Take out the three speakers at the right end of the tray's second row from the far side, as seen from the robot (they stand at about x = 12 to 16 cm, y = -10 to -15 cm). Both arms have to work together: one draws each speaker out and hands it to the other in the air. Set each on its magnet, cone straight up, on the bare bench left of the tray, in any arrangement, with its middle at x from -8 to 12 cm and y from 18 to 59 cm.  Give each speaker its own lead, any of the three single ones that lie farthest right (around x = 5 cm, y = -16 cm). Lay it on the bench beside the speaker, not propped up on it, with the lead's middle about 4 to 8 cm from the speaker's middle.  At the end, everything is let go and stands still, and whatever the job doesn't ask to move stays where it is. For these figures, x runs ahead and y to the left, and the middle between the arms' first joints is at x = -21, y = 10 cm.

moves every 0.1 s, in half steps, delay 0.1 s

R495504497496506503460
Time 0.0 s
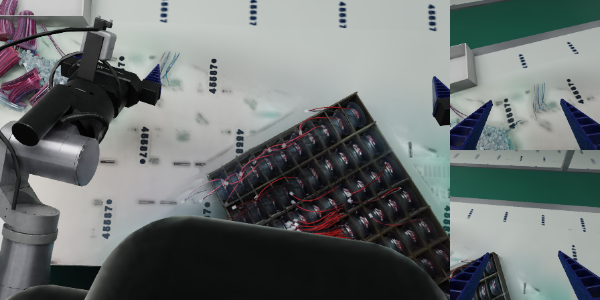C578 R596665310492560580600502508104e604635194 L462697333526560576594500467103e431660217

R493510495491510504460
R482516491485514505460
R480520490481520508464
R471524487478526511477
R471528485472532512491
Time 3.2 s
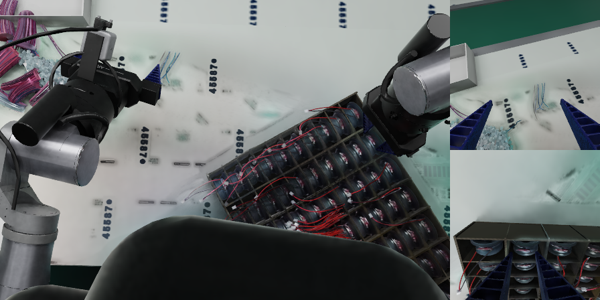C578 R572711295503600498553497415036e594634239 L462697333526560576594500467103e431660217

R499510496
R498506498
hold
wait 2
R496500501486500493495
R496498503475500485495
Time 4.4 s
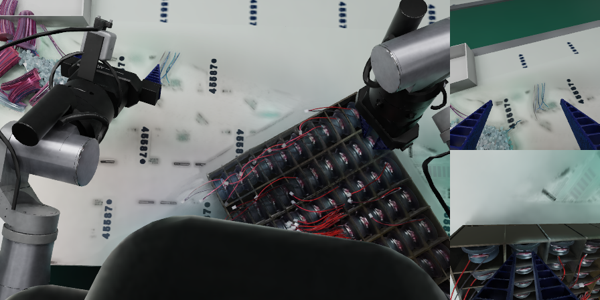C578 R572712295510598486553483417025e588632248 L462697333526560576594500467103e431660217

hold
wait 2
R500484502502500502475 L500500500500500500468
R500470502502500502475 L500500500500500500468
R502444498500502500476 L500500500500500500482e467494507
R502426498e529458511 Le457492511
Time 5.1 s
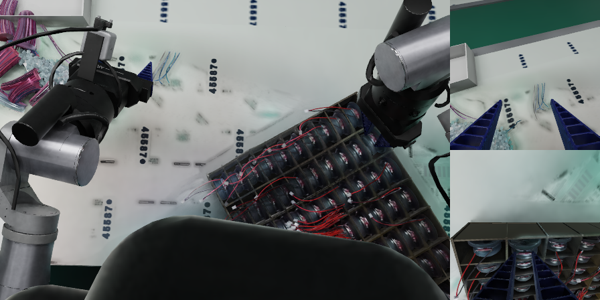C578 R572708295510599487553484417025e590631248 L462698333526560576595499467073e430659217

R499398504502496500490e539442513
R500382502504492497490
R479418508518478496490 Le465490511
R464458513531464494490 Le458488513
R454488507531458494490e531478482
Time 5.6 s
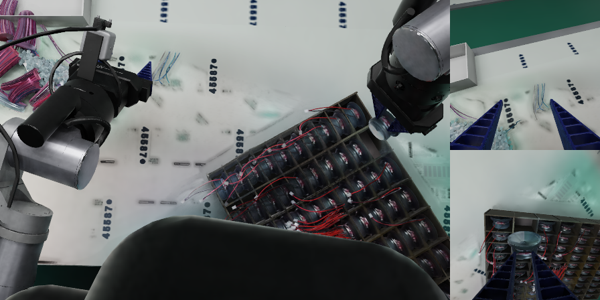C578 R569685297512599498562491422025e597621249 L462697333526560576595500467072e424658219

R456498507531458494490e531472484
R459502508531458494490 L511494496496506499500
R454502507531460494490 L523488493491512498500e458486533
R456504505531460494490 L543474491487520496500e454482554
R456504505531458494490e516502476 L554468485483528495500
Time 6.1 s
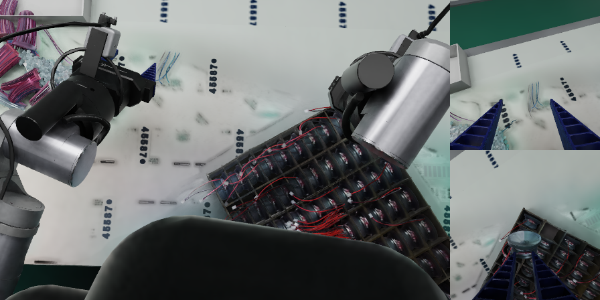C578 R557684302511593534586508450025e602619244 L466696331532563571592497461072e419656225

R458504504529460494490e516504476 L570456484478534494500
R456504505529460494490 L578454480472540493500
R456506505529460494490 L582450482472542493500
R458508502529460494490 L576452483471540496500
R458508502531462494490 L578452482470542494500
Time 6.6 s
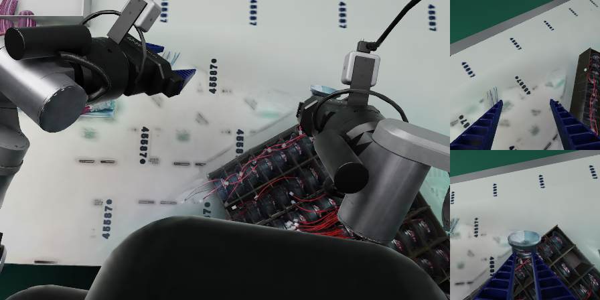C578 R544683306497577564599513490025e605621238 L488684325558572538571477434072e415649248

R458508502529462494490 L576454483470540494500
R460508502527462495490 L576462483471538496500
R464508505529464494490 L582466482471538498500
R474512503523470493490 L575494485477526498500
R480512502517476495490 L567520489484516501500
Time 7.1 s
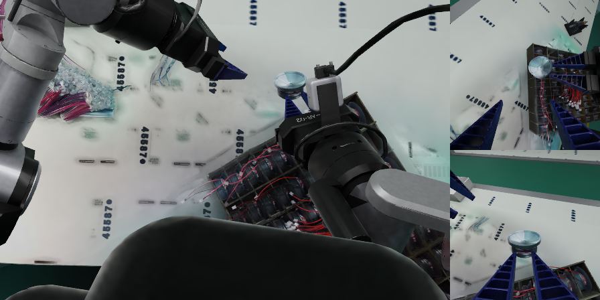C578 R532682309473556579596506528025e607624230 L511673319570571494539455420072e429639272

R487508505514484497490e500512478 L543534491489506504500
R494510501509490496490e500514480 L524528499495500503500
R500506502504496497490 L503522504497496505500
R504504501 L493512505499496504500
R506504501 L489506506499496504500
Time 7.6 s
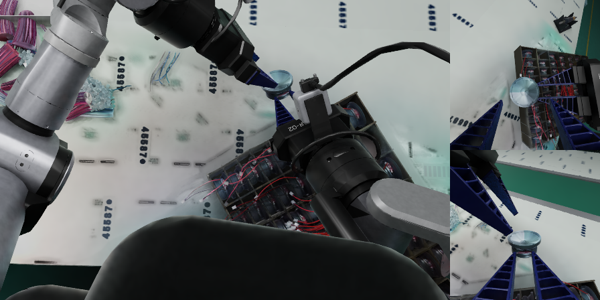C578 R528683310465549580591500540025e608626226 L522677316570570485533450420072e439637276

R506504501 L489506506499496504500
R507504503 L489506506499496504500
R506502501 L489506506499496504500
R504502501 L489506506
L495504503
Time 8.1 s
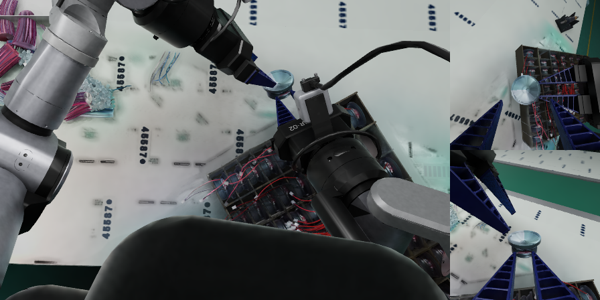C578 R529684310465549580592500540025e608626226 L521677317570570485534450421072e439636276

L496502503
hold
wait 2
L507508496
L517514495
L529522490
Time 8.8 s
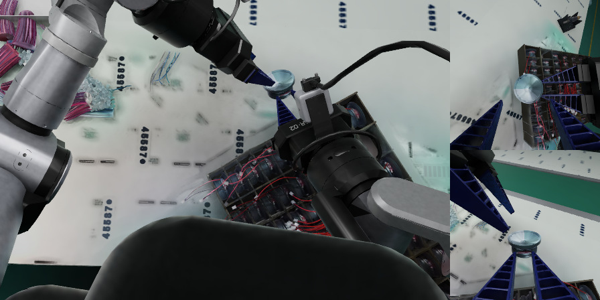C578 R529684310465549580592500540025e608626226 L521678317569571486535450421072e439637276

L531528490
L529526490
L527522491
L519516492
L515512495e499494504
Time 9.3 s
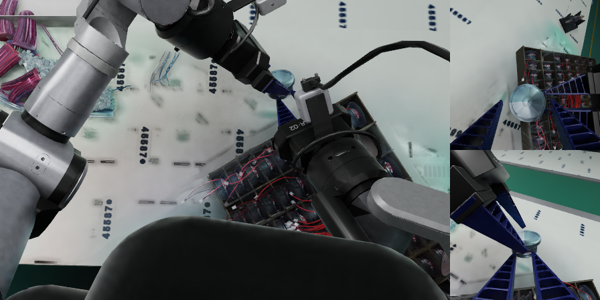C578 R529684310465549580592500540025e608626226 L528685315569571486535450421072e443638275

L508506498e495494505
hold
hold
hold
L500500498500500500460
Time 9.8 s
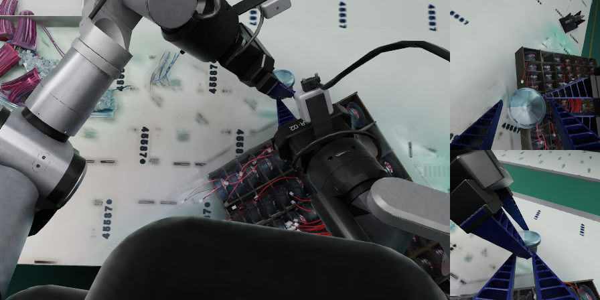C578 R529684310465549580592500540025e608626226 L529686315569571486535450421072e443637275

L500500498500500500460
L500500498500500500460
L500500498498500500460
L500500498498500500460
L500500498500500500460
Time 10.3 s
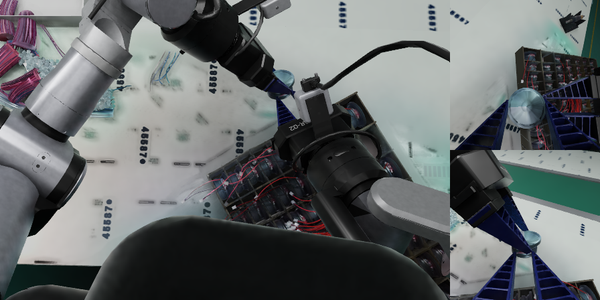C578 R529684310465549580592500540025e608626226 L529686315569571486535450421054e443637275

hold
hold
hold
hold
R500500500500500500514
R500500500500500500510
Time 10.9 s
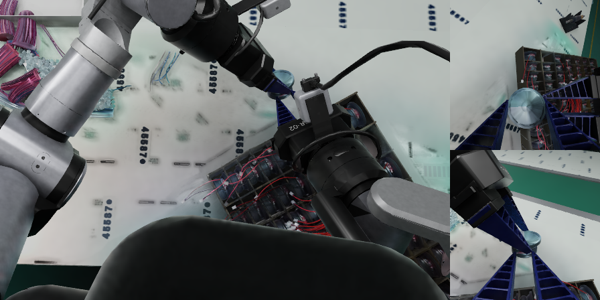C578 R529684310465549580592500540026e608626226 L529686315569571486535450421054e443637275

R500500500500500500508
hold
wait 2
R507492486
R515486473498502500500
R520490469491512504500 L488490502
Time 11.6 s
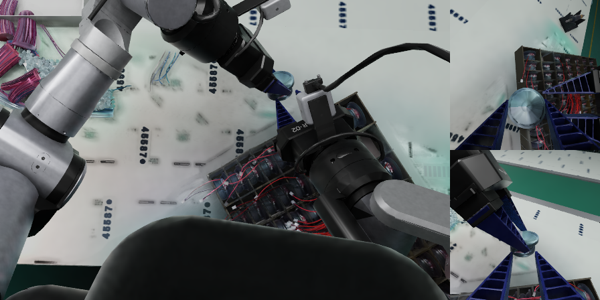C578 R530683308466549580592500540035e609625225 L529686314569571486535450421054e442638275

R525496473483520507500 L476482505
R528506478477528509500 L450494496507496505490
R531512484471532510500 L436508484514494509490
R528512488469534510500 L418532469521492512490
R531510494471536510500 L413546460525490513490
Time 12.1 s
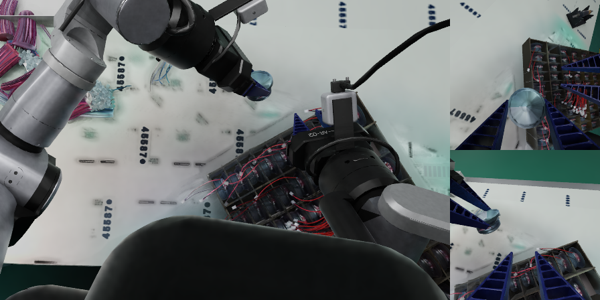C578 R539685302481564574598512515035e609623225 L518685314566575494541458419054e432641270

R531512492471536510500e485512517 L398558449528488517490
R535514491471538508500e487512517 L393560446532488518490
R535516489469538510500 L393564444530488517490
R535516491469536510500 L397566445528488517490
R538514495471538508500 L417574453521490512490
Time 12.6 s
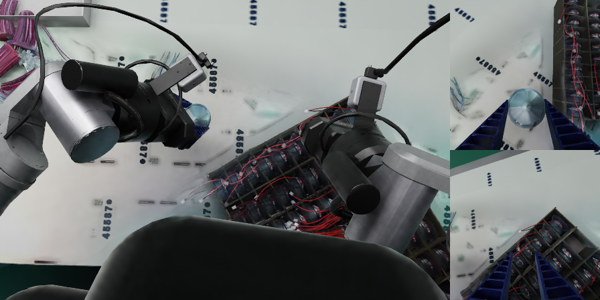C578 R547690298497583556595519476035e607625231 L490701303552582524555489417054e410648245

R537514493471538508500 L441578459512494508490
R537516491469538510500 L460574471505498505490
R537516493469538510500 L471566479501498504490
R537516493469538508500 L482548489
R537516491469538508500 L492534489
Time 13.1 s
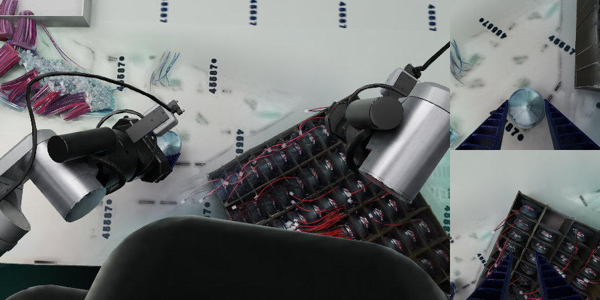C578 R557694294505596529579514440035e605624235 L478717296546582534559500419054e403648227

R535516491471538508500 L497518496
R533516491473536507500 L499508496
R527528493477528507500
R524540495483522505500
R511540496491514504500
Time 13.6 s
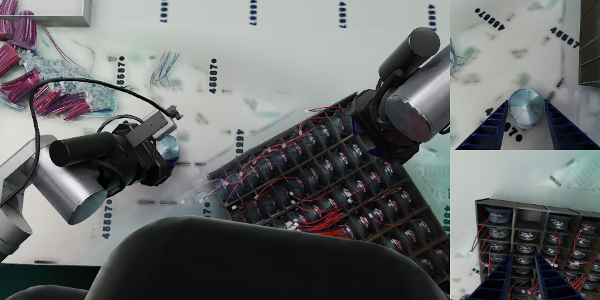C578 R565700291503600503557501418035e602625239 L477721296546582534559500419054e403648226

R504536497495506503500
R500520498
R500508498
R498502498
R496502499
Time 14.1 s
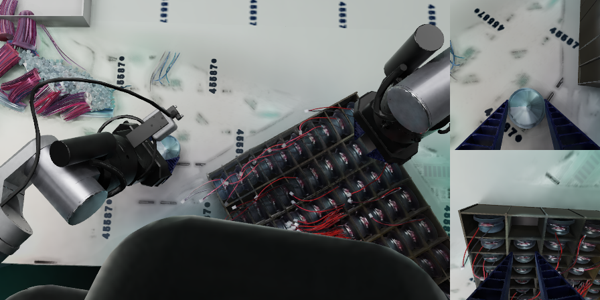C578 R566705291501600500553499415035e600627239 L478721296546582534559500419054e403648226

R496502499
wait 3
R498512498 L500500500500500500519
R498522498 L500500500500500500519
R499528496 L500500500500500500516
R500530498
R502524498
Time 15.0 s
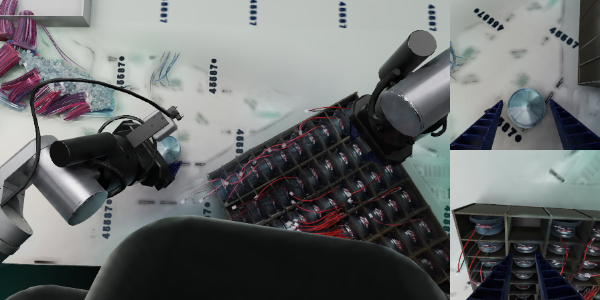C578 R565709291501600500554499416035e599628239 L478721295546582534559500419071e403648226

R502518498
R502510500
hold
hold
hold
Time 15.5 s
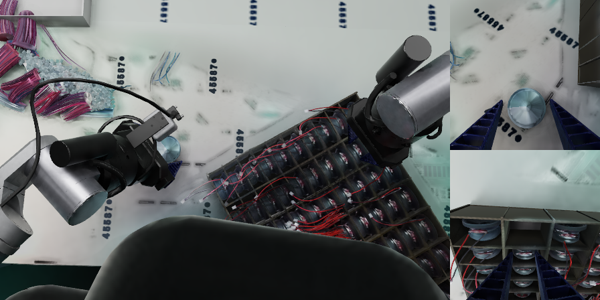C578 R565712291501600499554499416035e598630239 L478721295546582534559500419071e403648226

R500500500495500497495
R500498500493500493495
R500496502495500495495
R502498502498500498495
R502500500500500500495
R500500500500500500495
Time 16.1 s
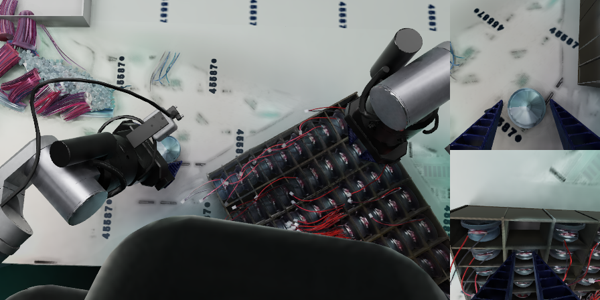C578 R565712291504600496554495416027e596630241 L478721295546582534559500419071e403648226

hold
hold
hold
R502484500500500500475
R502470500
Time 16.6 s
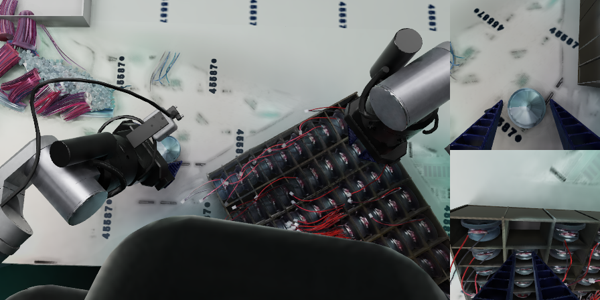C578 R565712291504600496554494416026e597629242 L478721295546582534559500419071e403648226

R499444504
R499426504
R497400507504498499490
R493382507506496499490
R479412518520478496490e525442513
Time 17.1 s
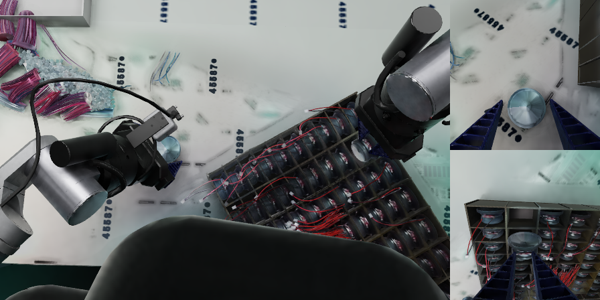C578 R565694290504600496553494416025e601623242 L478721295546582534559500419071e403648226

R466450525531464492490e524452506
R458480516533458491490
R457492519533458493490
R458500514531458492490 L502486502
R458500513533460491490 L505470505
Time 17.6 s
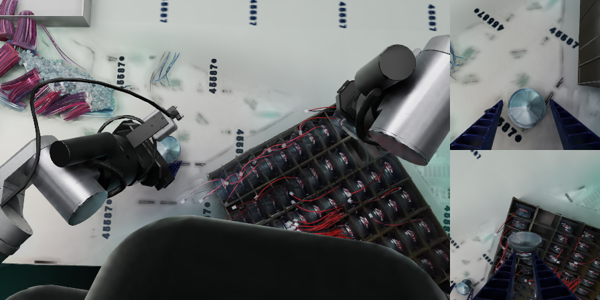C578 R557684296508596525577510437025e605616243 L478720295546582534559500419071e403648227

R458500513533460493490 L515446513500502498500
R457502511531458492490 L522430516497502496500
R458502513531460492490 L541416531490506492500
R455502511529460492490 L557410540482510489500
R457502511529460492490 L564406557479512486500
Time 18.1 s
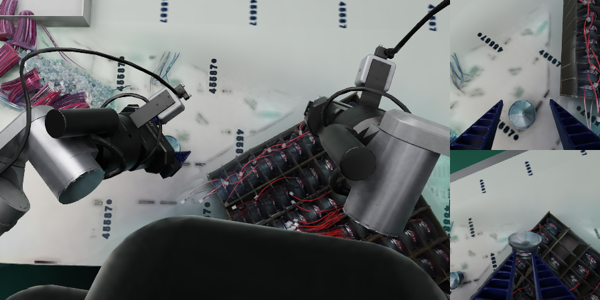C578 R547684302501583556595517474025e606619238 L485705299551582526556491418071e405647237

R458500513531460492490 L571408557475512485500
R459502510531460492490 L573408559475512485500
R457502511531460492490 L575408559474512483500
R461504510529462492490 L574420555473512485500
R464504511527464493490 L575430548475510487500
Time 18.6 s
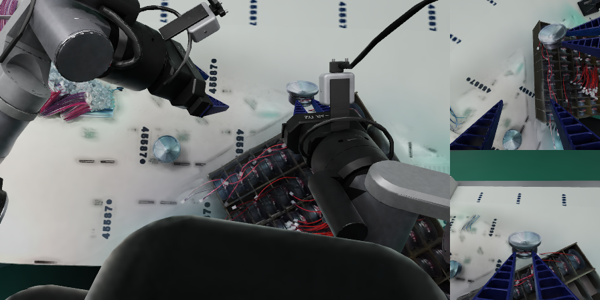C578 R536683307482563575598511515025e607622233 L504681311564577499543463417071e419641265

R471504510523470493490 L571466531482506489500
R477504507519476494490e502514477 L567498517487504494500
R485504505515482495490e500512480 L547516503491504498500
R489502504512488498490 L531516500
R495500503506494499490 L512514498
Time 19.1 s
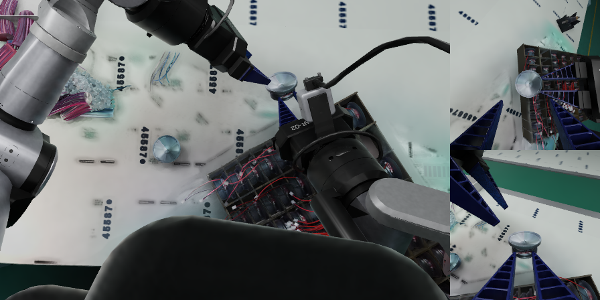C578 R529684310467550580592501538025e608624228 L519677317569571486535450421071e435634277

R498502498 L506504499
hold
hold
hold
L509508496
L519514494
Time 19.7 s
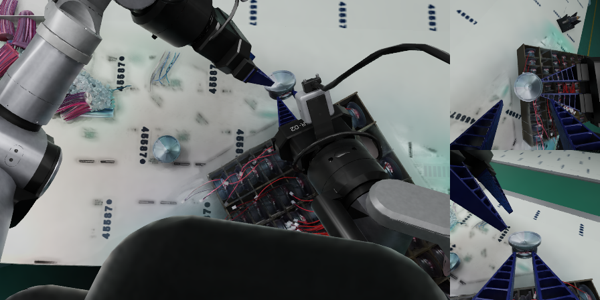C578 R529684310466549580592500539025e608625227 L521678317569571486535450421071e437635277

L529522490
L531526490
L529526490
L525524493
L520518496
